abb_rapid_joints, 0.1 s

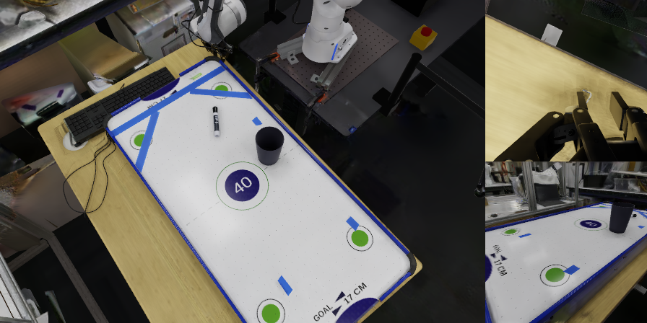R joints -21 25 -14 -148 51 169 -107, 282 -280 23, 0 2 -100, -36 93 2, 29. Camera 898 602 1188, -28 -35 -89, -75 66 -2
MoveAbsJ [-20.8,25.1,-14.1,-147.7,51.2,169.1,-107.0], vmax, fine, tool0;
g_MoveTo 29.4;

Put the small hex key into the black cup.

MoveAbsJ [-24.0,28.1,-10.6,-145.8,54.7,171.8,-111.0], vmax, fine, tool0;
g_MoveTo 29.0;
